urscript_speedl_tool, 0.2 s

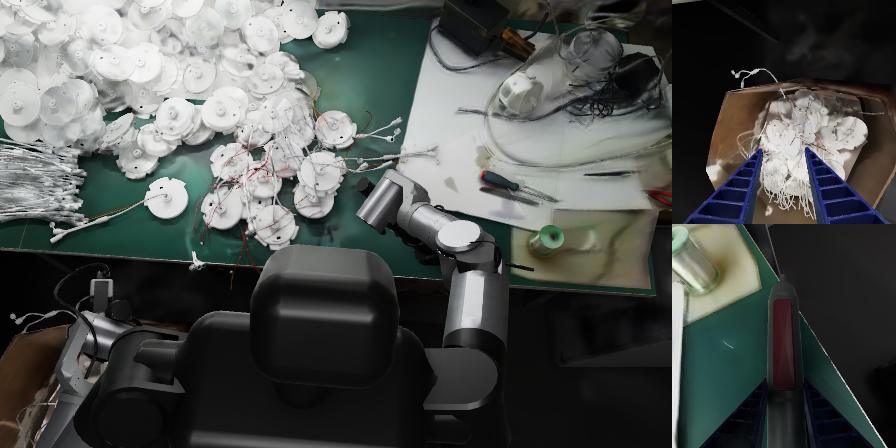R 295 1297 369, 69 68 -24, -48 17 -86, 33. L -496 1243 185, -41 88 22, 91 40 9, 43. Camera 1320, 1 94 33, 100 -1 0

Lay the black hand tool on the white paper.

speedl(in_tool([0.048, -0.044, -0.083, 0.01, -0.01, 0.00]), a=5) # right
rq_move(255) # right
speedl(in_tool([0.229, 0.140, -0.067, -0.39, 0.28, 0.29]), a=5) # left
rq_move(146) # left
